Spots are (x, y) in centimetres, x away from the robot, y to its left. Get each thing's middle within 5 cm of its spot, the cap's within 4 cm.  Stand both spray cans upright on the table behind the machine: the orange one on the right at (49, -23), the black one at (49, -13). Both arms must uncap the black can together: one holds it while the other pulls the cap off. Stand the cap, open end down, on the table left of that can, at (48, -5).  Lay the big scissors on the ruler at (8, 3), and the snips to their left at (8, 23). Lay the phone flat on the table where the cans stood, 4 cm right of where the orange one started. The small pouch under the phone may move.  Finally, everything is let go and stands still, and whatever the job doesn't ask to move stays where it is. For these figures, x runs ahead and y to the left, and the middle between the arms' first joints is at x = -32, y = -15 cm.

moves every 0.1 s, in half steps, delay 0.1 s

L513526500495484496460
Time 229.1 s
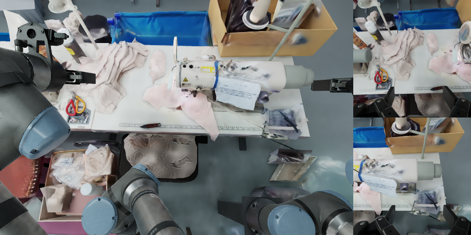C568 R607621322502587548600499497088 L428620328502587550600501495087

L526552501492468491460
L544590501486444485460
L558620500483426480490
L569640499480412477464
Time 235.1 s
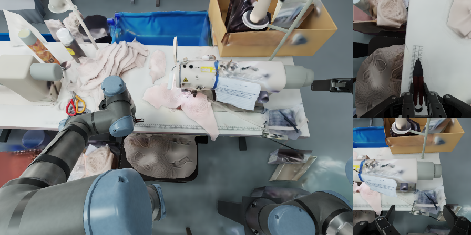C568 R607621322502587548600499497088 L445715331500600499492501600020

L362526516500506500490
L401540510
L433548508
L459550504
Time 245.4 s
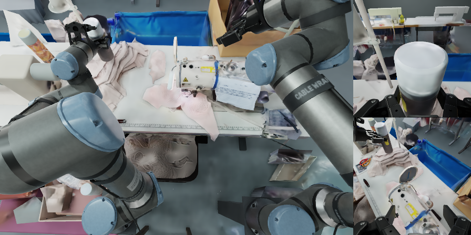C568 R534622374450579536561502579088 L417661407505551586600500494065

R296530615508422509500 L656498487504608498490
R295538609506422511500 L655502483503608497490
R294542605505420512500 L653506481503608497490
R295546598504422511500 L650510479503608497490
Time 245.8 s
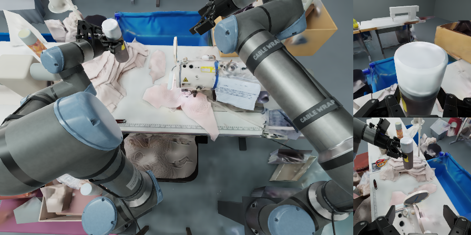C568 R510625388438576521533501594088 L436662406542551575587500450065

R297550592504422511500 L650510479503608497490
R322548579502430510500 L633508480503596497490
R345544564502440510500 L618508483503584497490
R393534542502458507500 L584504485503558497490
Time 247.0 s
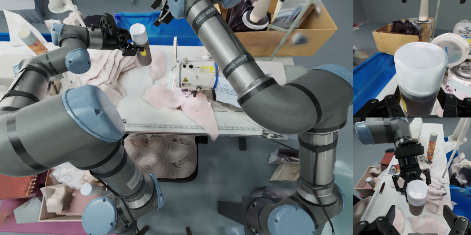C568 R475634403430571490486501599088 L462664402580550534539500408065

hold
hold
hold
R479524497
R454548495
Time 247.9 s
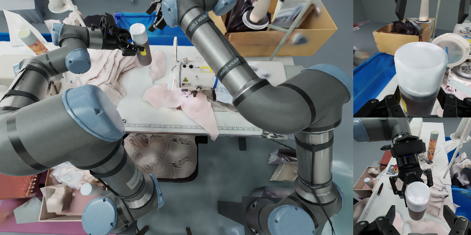C568 R469641403430571490486500599088 L462664402580550534539500408065

R434570491
R444558491
R463542494
R476528498
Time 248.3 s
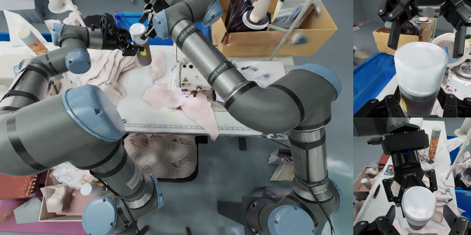C568 R460649402430571490486500599088 L462664402580550534539500408065

R486516498
R493510499
R496506499
R497504500
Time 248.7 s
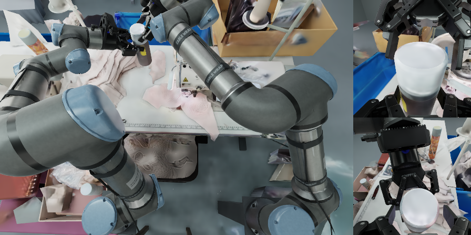C568 R458652401430571490486500599088 L462664402580550534539500408065

hold
hold
hold
hold
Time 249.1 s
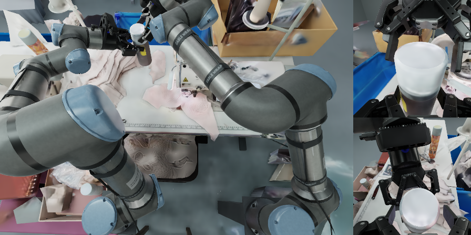C568 R458652401430571490486501599088 L462664402580550534539500408065

hold
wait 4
R501500498500500500460
R501500498500500500460
R500500500500500500460
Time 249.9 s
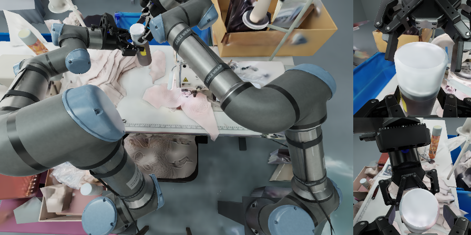C568 R458652401430571490486501599088 L462664402580550534539500408065

hold
R500498500502500501460
R500498500502500501460
R500478500502500501460
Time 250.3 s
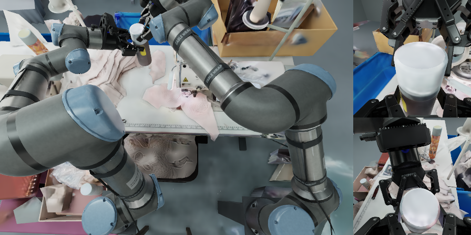C568 R458652401430571490486501599066 L462664402580550534539500408065

R500456500500500500460
R500430500
R500408500
R517398496500508500490
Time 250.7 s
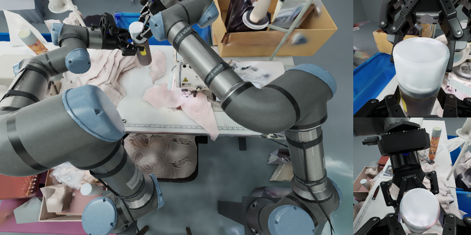C568 R458649401430571490486501599066 L462664402580550534539500408065

R533394492500514500490
R577386484500534500490 L524508524500502500490
R615378477502552501490 L546516548500504500490
R650394463502572501490 L586528584500508500490
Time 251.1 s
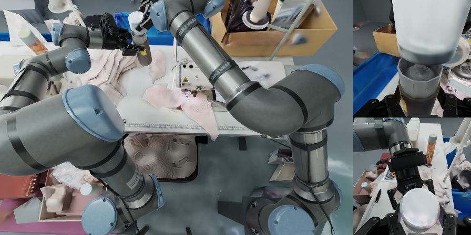C568 R462636401430571494492501600066 L463664403580550534539500408065

R674408451502590501490 L616536613500510500490
R684434439502600501490 L644548627500512500490
R686456431500608500490 L666556632500512500490
R689470425502612501490 L682566622500512500490
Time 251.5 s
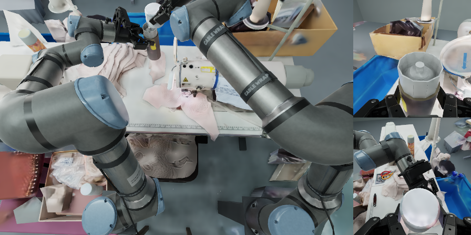C568 R481625396432571518526500597066 L475668415581550531535500406065

R686480422502612501490 L693572610500512500490
R687484421502614501490 L693580595500510500490
R687486421500614503490 L691584582500510500490
R687486421500614503490 L657590563500508500490
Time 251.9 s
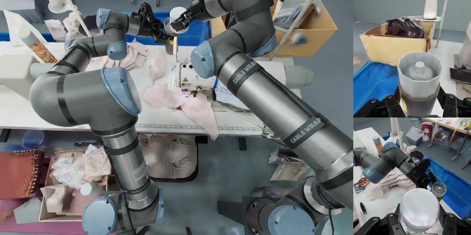C568 R503622387448571547567500574066 L497676429582550527531500405065

R687486421503614503490 L626594547500506500490
R672488426503604503490 L585588531
R655490433502594501490 L555582519
R611492451502566501490 L531572510
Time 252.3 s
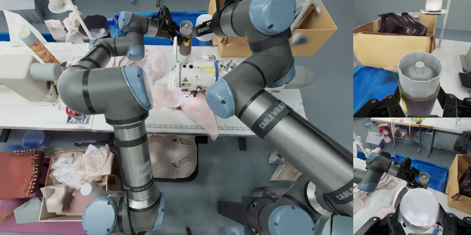C568 R524620378474571565593500536066 L513687435583550525528500404065

R573494468502542501490 L516562506
R540496481503524500490 L509544502
R519498490501512498490 L504528501
R510498495 L502516501
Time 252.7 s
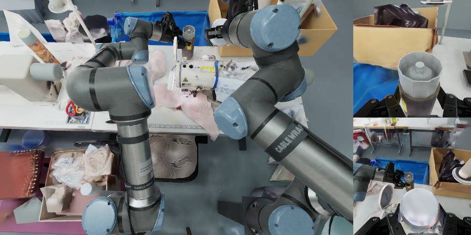C568 R535620373489571570599500515066 L516694436583550524528500404065

R504500498 L502510501
L500506500
hold
hold
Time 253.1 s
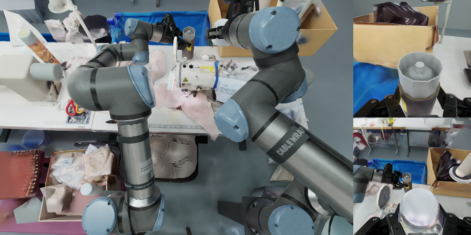C568 R536620373491571570599500513066 L516696436583550524528500404065

hold
hold
L500498500500500500522
L500498500500500500522
L500498500500500500522
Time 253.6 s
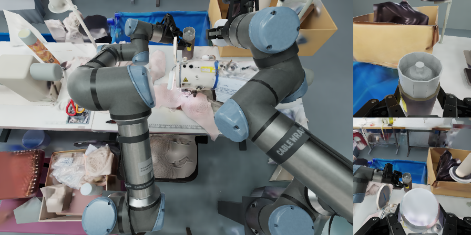C568 R536620372491571570599500513066 L516696436583550524528500404065

L500498500500500500522
L472480492500500500522
L445464484500500500509
R476500524500508500490 L400438472499494502500
